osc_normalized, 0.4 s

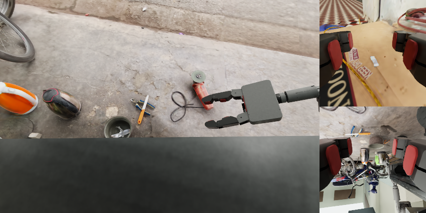R 423 -243 252, 0 85 -53, -100 1 1, 106. L -127 790 48, -73 59 -34, 63 77 -4, 106. Base. Camera 139 1 963, 41 -1 -91, -1 -100 0

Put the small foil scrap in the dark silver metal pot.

[0.001, -0.003, -0.003, 0.000, 0.000, 0.000, -1.00, 0.037, 0.011, -0.019, -0.001, -0.004, 0.005, -1.00, 0.000, 0.000, 0.000]
